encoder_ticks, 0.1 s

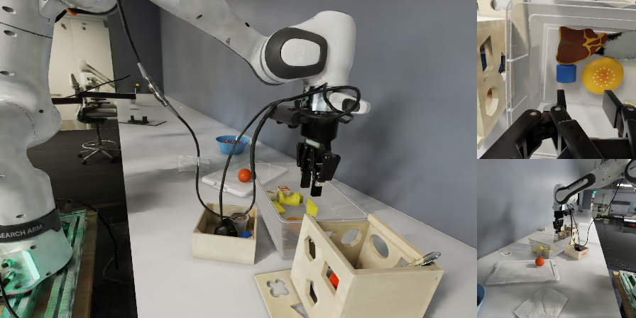R joints -21 17 -2 -101 -3 119 -7, 581 -262 144, -3 -6 -100, 23 97 -7, 43. Camera 207 -627 374, 43 84 -33, 90 -44 5
1808,2243,2025,899,2008,3396,1966,43

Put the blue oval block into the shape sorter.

1815,2258,2020,912,1991,3402,1977,44
